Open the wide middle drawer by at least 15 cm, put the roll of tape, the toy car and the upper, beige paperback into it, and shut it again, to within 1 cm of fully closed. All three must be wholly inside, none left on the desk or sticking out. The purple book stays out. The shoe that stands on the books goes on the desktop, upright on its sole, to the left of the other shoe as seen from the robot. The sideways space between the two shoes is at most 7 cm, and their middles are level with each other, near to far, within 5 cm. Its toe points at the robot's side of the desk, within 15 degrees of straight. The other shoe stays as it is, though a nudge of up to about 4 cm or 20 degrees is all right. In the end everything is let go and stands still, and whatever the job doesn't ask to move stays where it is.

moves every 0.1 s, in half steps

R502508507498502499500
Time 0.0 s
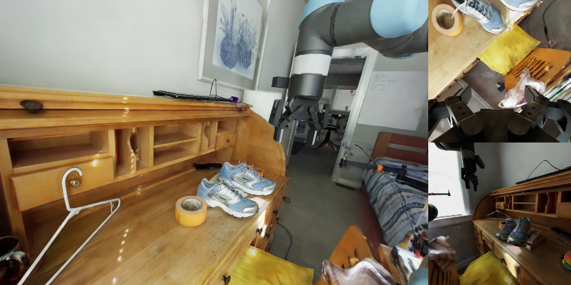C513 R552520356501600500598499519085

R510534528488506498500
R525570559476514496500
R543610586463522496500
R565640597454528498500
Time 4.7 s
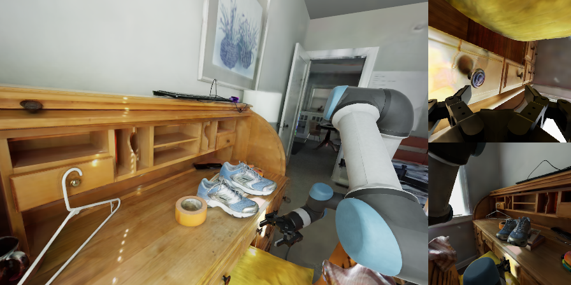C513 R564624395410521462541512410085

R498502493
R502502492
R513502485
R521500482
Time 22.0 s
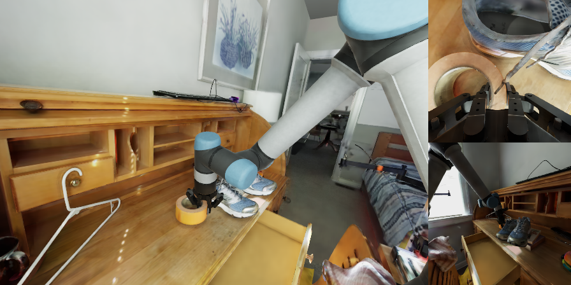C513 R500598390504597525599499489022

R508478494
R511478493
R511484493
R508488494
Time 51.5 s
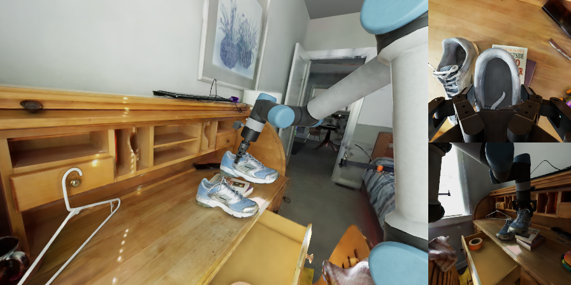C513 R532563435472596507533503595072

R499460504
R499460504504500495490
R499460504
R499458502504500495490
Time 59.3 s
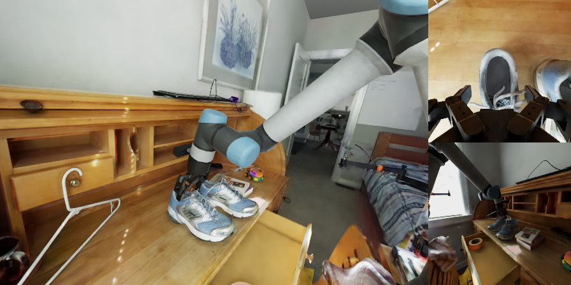C513 R485581385479597514557500582085

R506466496
R506466496
R506466496
R508466496
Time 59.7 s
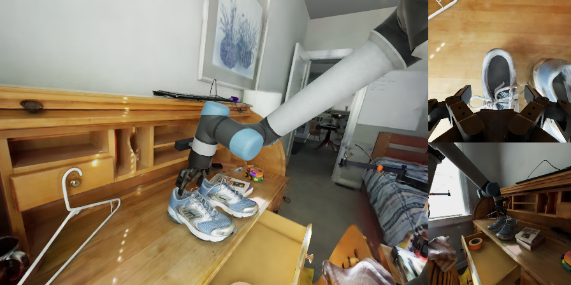C513 R486576385479597514557500582085

R505474497
R503486499
R500494500
R500496500
R498496499
R498496499
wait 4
R503498516
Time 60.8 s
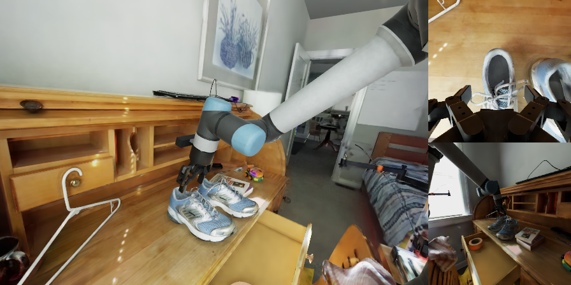C513 R487573384479597515557500582085

R514498553501496504500
R534500608500492506500
R558502656501488509500
R581500689503486511500
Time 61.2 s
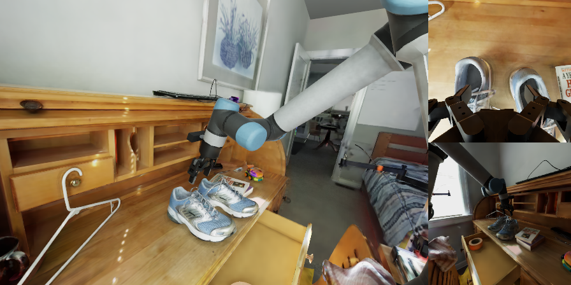C513 R494572405474596514553502585085

R603498700506486513500
R615498696508486513500
R618498673509488511500
R604500637510490509500
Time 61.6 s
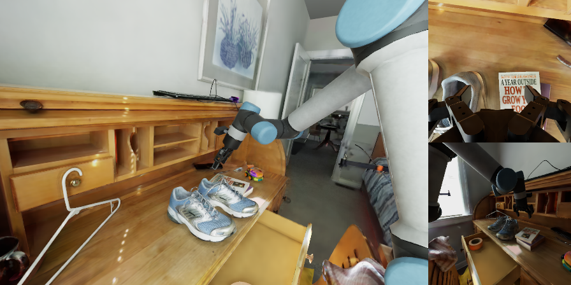C513 R514571438465592516545501589085

R573500587506494506500
R534504538
R509504511
R499506502
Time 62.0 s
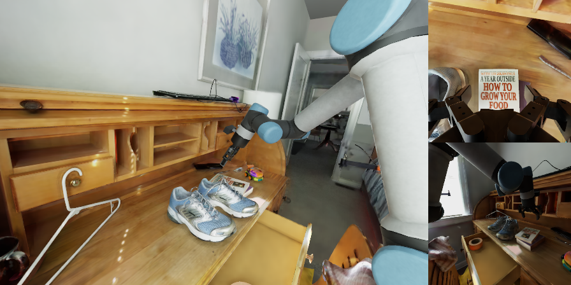C513 R520571446463591518543500590085

R499504502
R500506500
R502506501
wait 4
R479518512
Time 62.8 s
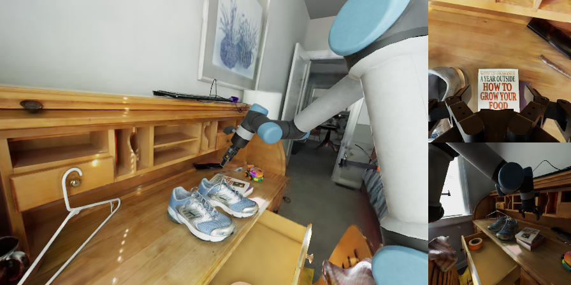C513 R520572446463591518543500590085

R433564537
R392608553
R397606544
R443558519
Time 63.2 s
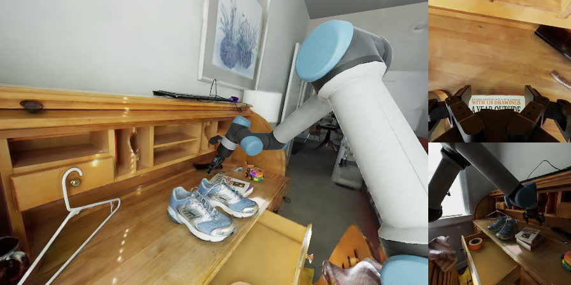C513 R505588454463591517543500590085

R482516505
hold
hold
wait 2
R498510499500498500462
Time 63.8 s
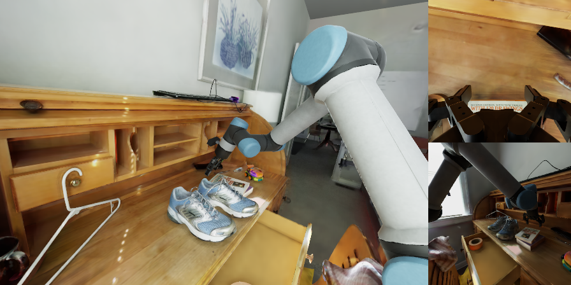C513 R504589454463591517543500590083

R500522500500498500462
R500520500500500500465
R501516498500500500480
R503518499
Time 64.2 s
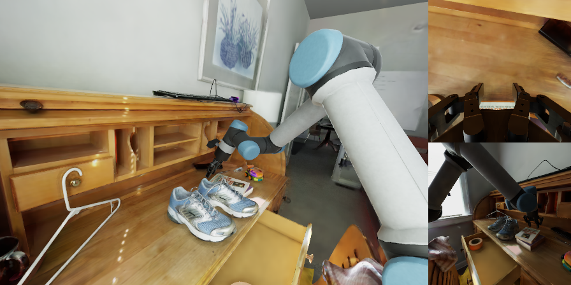C513 R504592454463591517543500590047

R513518492
R523510489
R531504483
R527502488
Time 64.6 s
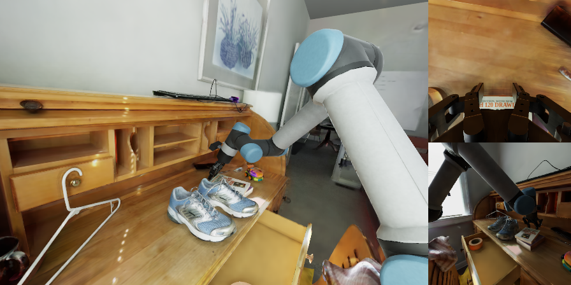C513 R507594453463591517543500590046

R527500488
R529498488
R532496485
R527498488
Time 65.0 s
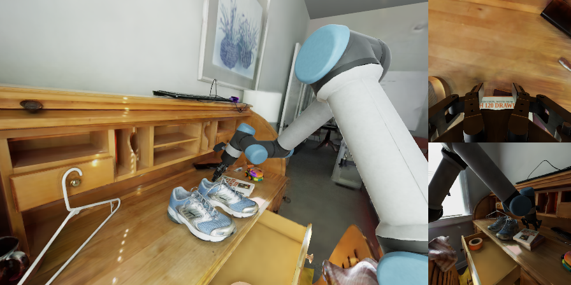C513 R512594450463591517543500590046

R525496487
R527498488
R522496490
R511486497
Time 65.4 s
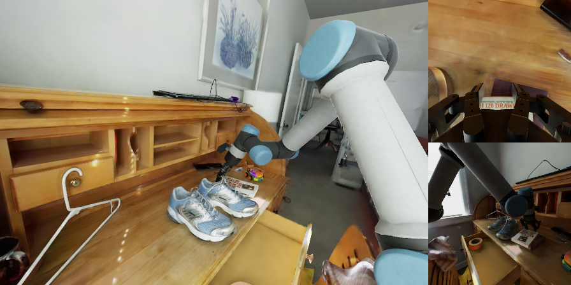C513 R516594448463591517543500590046

R500472500
R497466501
R502466501500500500506
R509466499500500500506
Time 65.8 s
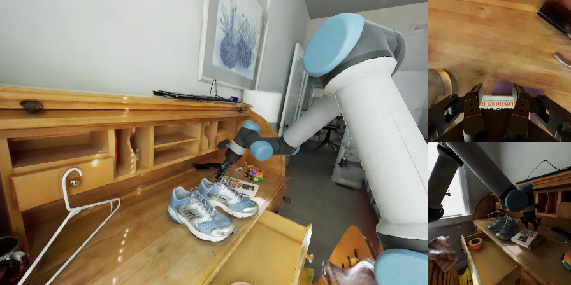C513 R516590448463591517543501590047

R512464496502500501506
R513464494
R513466494
R509476497
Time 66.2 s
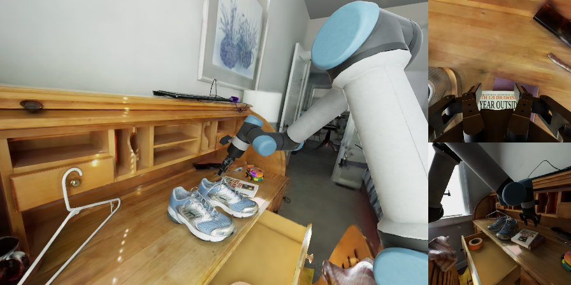C513 R518583447463591518543500590053

R504488499
R503496499
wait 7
R506502500497504501500
R520504498493514508500
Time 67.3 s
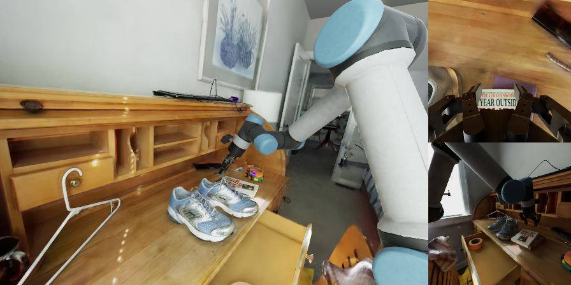C513 R519583447463591517544501590053

R542508495486528517500
R564510490479542525500
R582510483473554531500
R592506476469564538500
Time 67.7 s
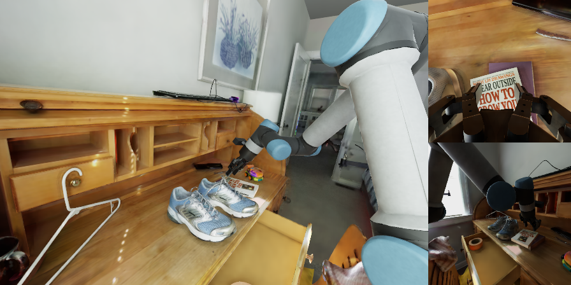C513 R531584444453587517565521573053

R595500468464570545500
R597494462461572548500
R592486457460572552500
R587478453460570552500
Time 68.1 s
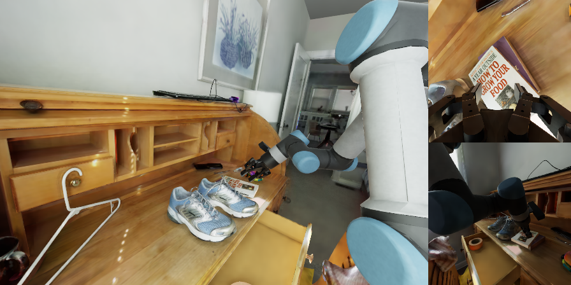C513 R548583437436574522577557530053

R577472452460566552500
R566468452463558549500
R554468457469550544500
R543468464475540538500
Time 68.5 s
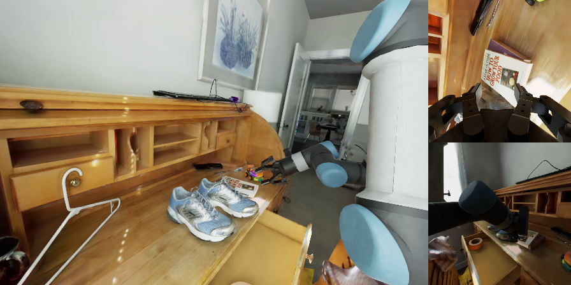C513 R559578429426560531562579493053

R532474473480530529500
R518482483487518519500
R507494492495508509500
R503498499
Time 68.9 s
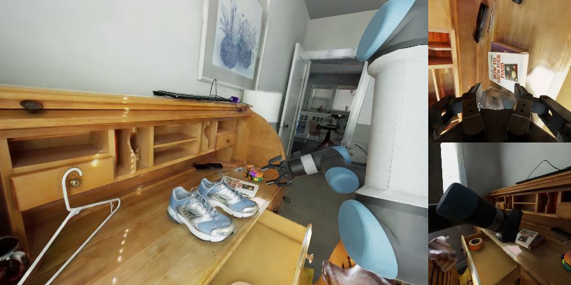C513 R563574426423553536548585478053

hold
hold
hold
hold
R497512503
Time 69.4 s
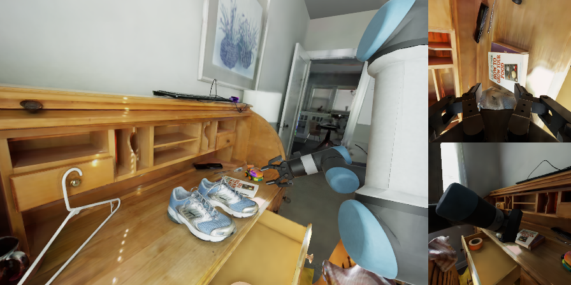C513 R563575426423553536548585478053

R492524504
R491534503
R491534503
R491534503
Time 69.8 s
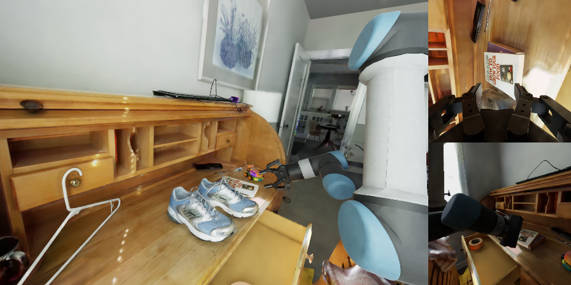C513 R562580426423552536547585478053

R490532505
R491532503499502497500
R492528504
R491530503
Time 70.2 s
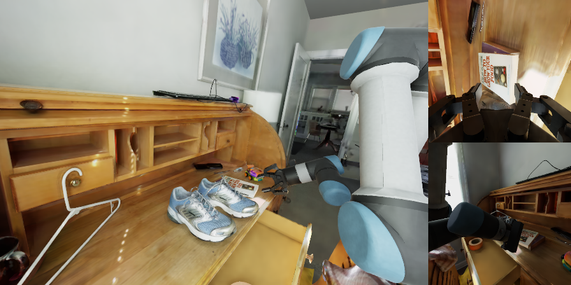C513 R560585427424553537548585477053

R490530505
R488534504
R491532503
R493524502
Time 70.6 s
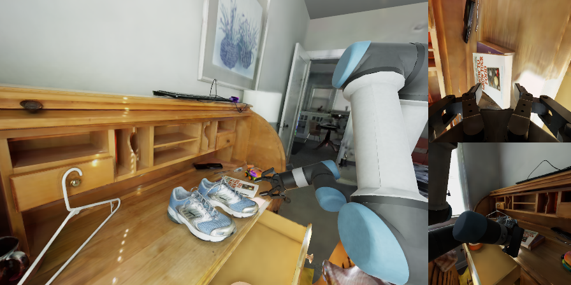C513 R559590428424553537548585477053

R490520505
R485520508
R475518511
R473514512
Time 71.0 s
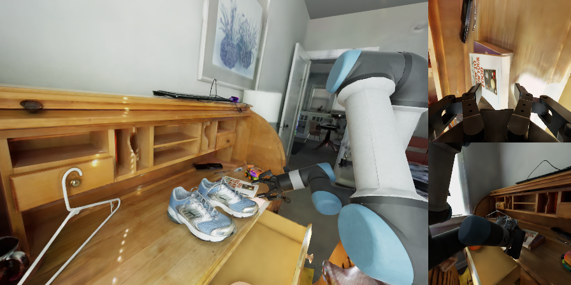C513 R556593429424553537548585477053

R470510513
R478508510
R483504507
R498508499500500500483
